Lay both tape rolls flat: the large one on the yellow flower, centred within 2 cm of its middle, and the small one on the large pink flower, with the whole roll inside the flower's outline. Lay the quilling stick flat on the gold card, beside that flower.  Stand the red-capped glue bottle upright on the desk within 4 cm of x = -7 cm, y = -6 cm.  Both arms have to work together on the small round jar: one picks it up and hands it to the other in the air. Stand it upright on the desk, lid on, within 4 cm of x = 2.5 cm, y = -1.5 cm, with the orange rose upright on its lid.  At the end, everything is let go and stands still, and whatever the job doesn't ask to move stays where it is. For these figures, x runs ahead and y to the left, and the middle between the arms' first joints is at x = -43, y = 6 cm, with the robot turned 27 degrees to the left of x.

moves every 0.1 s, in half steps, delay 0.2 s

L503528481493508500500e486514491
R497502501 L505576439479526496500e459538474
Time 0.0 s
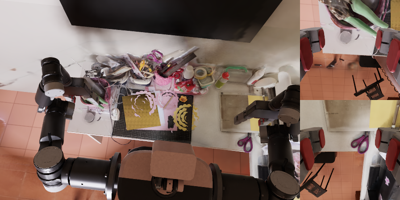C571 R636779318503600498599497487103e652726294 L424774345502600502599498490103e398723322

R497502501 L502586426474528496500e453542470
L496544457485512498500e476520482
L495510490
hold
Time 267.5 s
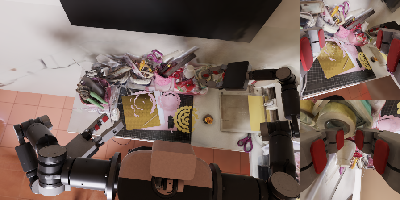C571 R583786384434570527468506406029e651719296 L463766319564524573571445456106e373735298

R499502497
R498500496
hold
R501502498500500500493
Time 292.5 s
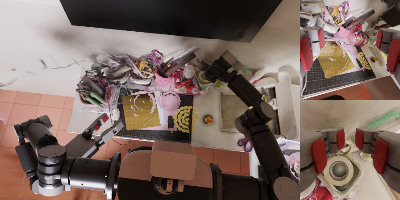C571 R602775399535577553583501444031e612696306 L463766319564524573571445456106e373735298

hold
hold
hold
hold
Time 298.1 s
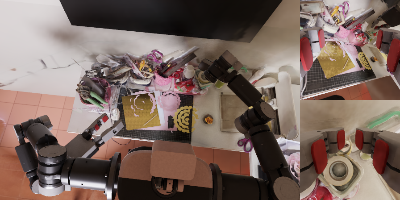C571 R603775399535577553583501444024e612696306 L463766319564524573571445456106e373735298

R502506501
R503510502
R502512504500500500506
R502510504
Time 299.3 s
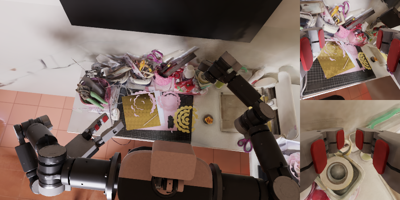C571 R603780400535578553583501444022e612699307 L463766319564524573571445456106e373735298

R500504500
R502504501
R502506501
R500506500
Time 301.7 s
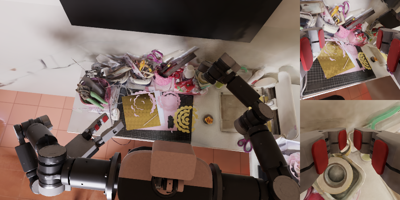C571 R604783400535578553583501444028e612700307 L463766319564524573571445456106e373735298

hold
R500500500500500500506
hold
hold
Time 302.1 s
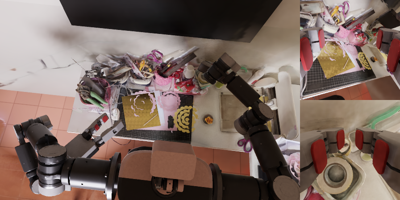C571 R604783400535578553583501444026e612700307 L463766319564524573571445456106e373735298

R500500500500500500505
hold
hold
hold
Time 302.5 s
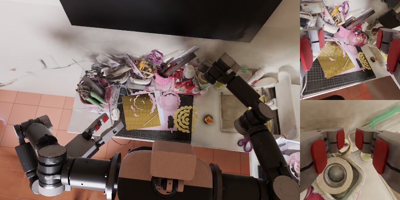C571 R604783400535578553583501444021e612700307 L463766319564524573571445456106e373735298

hold
hold
hold
R500500500500500500505
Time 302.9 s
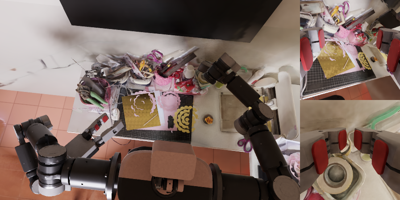C571 R604783400535578553583501444023e612700307 L463766319564524573571445456106e373735298

hold
hold
R500500500500500500506
hold
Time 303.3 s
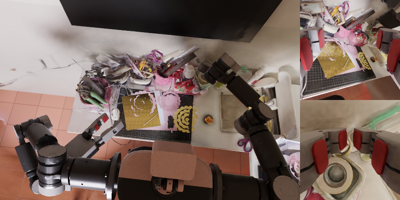C571 R604783400535578553583501444028e612700307 L463766319564524573571445456106e373735298

hold
R500500500500500500505
hold
hold
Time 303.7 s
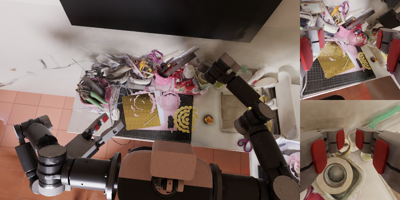C571 R604783400535578553583501444028e612700307 L463766319564524573571445456106e373735298

hold
hold
hold
hold
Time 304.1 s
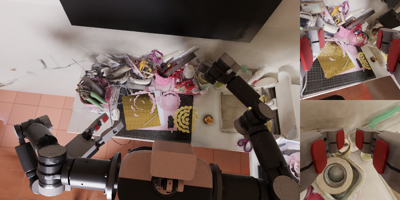C571 R604783400535578553583501444022e612700307 L463766319564524573571445456106e373735298

hold
hold
hold
R500500500500500500505
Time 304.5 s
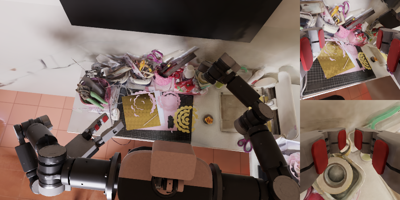C571 R604783400535578553583501444022e612700307 L463766319564524573571445456106e373735298

hold
hold
R500500500500500500506
hold
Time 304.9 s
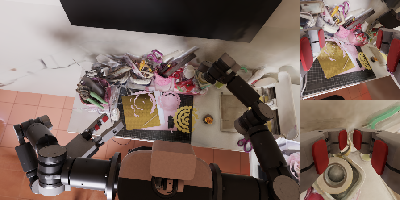C571 R604783400535578553583501444028e612700307 L463766319564524573571445456106e373735298

hold
R500500500500500500506
hold
hold
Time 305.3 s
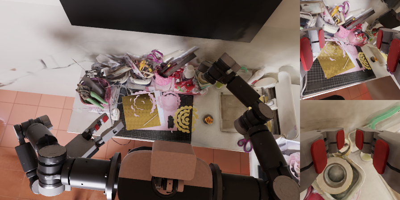C571 R604783400535578553583501444027e612700307 L463766319564524573571445456106e373735298

hold
hold
hold
hold
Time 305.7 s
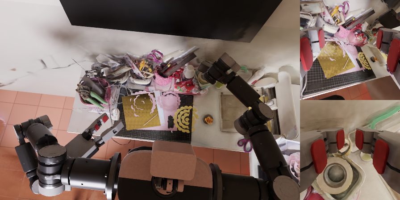C571 R604783400535578553583501444023e612700307 L463766319564524573571445456106e373735298

R500500500500500500505
R499502502
R499506502
R497508501500500500505
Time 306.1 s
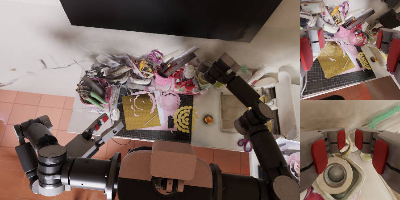C571 R604783400535578553583501444019e612700307 L463766319564524573571445456106e373735298

R497506501
R500506500
R500506500
R500506500
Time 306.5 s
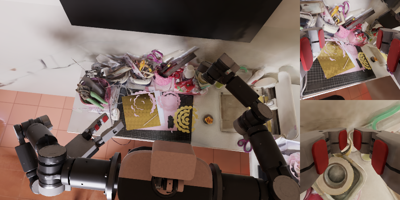C571 R604784400535578552583501444025e612701307 L463766319564524573571445456106e373735298

R500506500
R500506500
R500504500
R502504501
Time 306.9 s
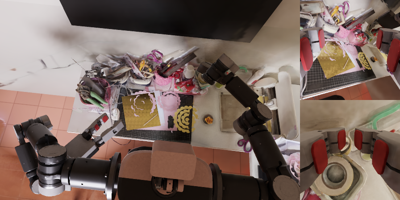C571 R604786400535578552583500444027e612702307 L463766319564524573571445456106e373735298

R502506501
R500506500500500500505
R500504500
R500504500
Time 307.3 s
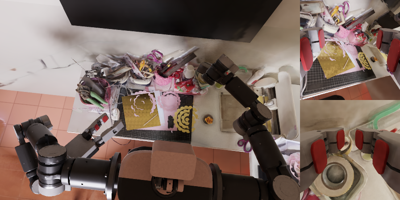C571 R604787400535578552583500444024e612702307 L463766319564524573571445456106e373735298

R500504500500500500506
R500506500
hold
hold
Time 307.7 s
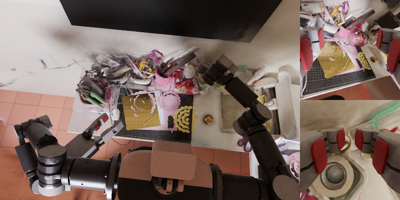C571 R604787400535578552583500444020e612702307 L463766319564524573571445456106e373735298

hold
hold
hold
hold
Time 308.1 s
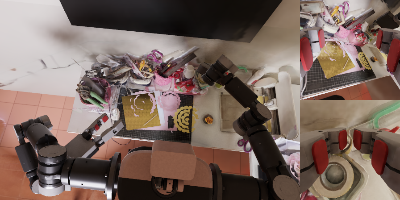C571 R604787400535578552583500444024e612703307 L463766319564524573571445456106e373735298

hold
hold
R500500500500500500505
hold
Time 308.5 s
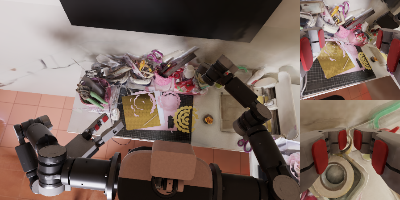C571 R604788400535578552583501444028e612703307 L463766319564524573571445456106e373735298

hold
R500500500500500500506
hold
hold
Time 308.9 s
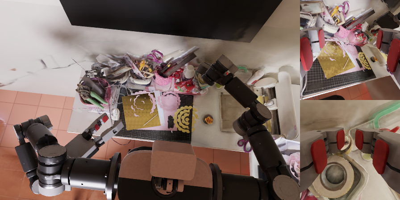C571 R604788400535578552583501444027e612703307 L463766319564524573571445456106e373735298

hold
hold
hold
hold
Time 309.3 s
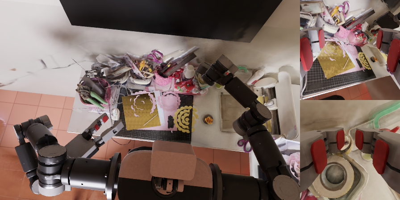C571 R604788400535578552583501444022e612703307 L463766319564524573571445456106e373735298

hold
hold
hold
R500500500500500500506
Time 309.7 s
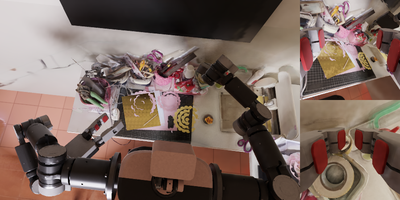C571 R604787400535578552583501444020e612703307 L463766319564524573571445456106e373735298

hold
hold
hold
hold
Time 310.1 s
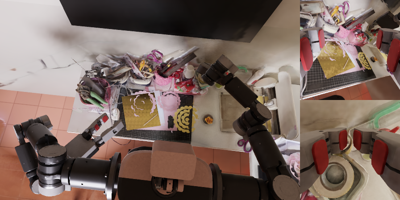C571 R604787400535578552583501444026e612703307 L463766319564524573571445456106e373735298

hold
hold
hold
hold
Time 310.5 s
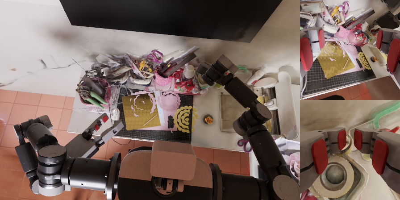C571 R604787400535578552583501444028e612703307 L463766319564524573571445456106e373735298

hold
R500500500500500500506
hold
hold
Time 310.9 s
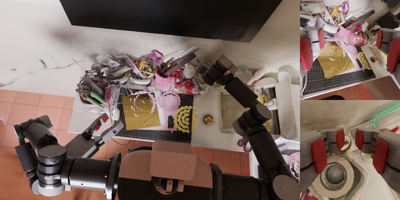C571 R604787400535578552583501444025e612703307 L463766319564524573571445456106e373735298

R500500500500500500506
hold
hold
hold
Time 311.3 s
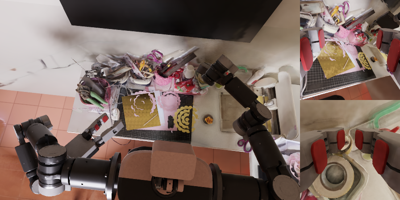C571 R604787400535578552583501444020e612703307 L463766319564524573571445456106e373735298

hold
hold
hold
hold
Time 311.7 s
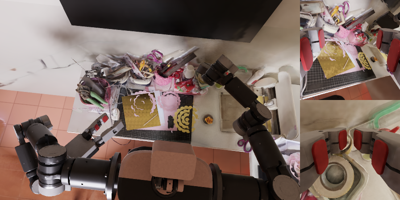C571 R604788400535578552583501444024e612703307 L463766319564524573571445456106e373735298

hold
hold
R500500500500500500506
hold
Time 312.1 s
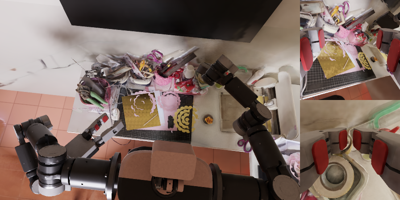C571 R604788400535578552583501444028e612703307 L463766319564524573571445456106e373735298

hold
R500500500500500500506
hold
hold
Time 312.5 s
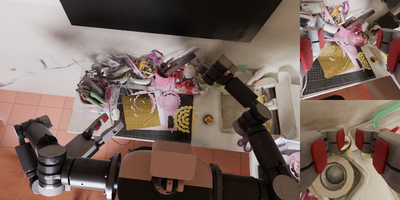C571 R604788400535578552583501444026e612703307 L463766319564524573571445456106e373735298

R500500500500500500505
hold
hold
hold
